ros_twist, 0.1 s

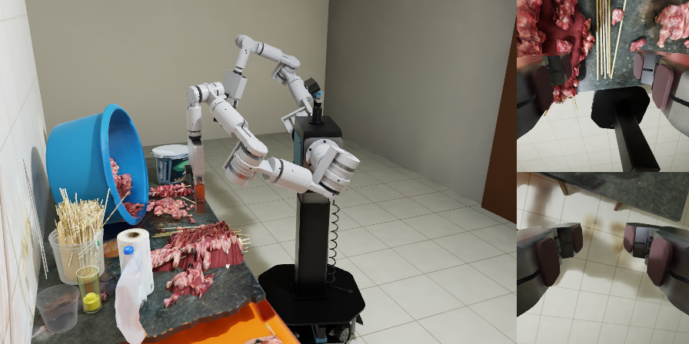R 445 -467 1037, 34 5 -94, 48 -86 13, 69. L 524 307 893, 1 -5 -100, 18 -98 5, 101. Base. Head 0 30. Camera 379 1986 1640, -5 -94 -34, -100 6 0

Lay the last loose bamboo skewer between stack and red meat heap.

right_twist: {linear: {x: 0.000, y: 0.000, z: 0.000}, angular: {x: 0.00, y: 0.00, z: 0.00}}
right_gripper: {position: 0.072}
left_twist: {linear: {x: -0.077, y: 0.096, z: 0.116}, angular: {x: -0.37, y: -0.44, z: 0.01}}
left_gripper: {position: 0.101}
cmd_vel: {linear: {x: 0.000, y: 0.000}, angular: {z: 0.00}}
head: {pan: 0.00, tilt: 0.00}
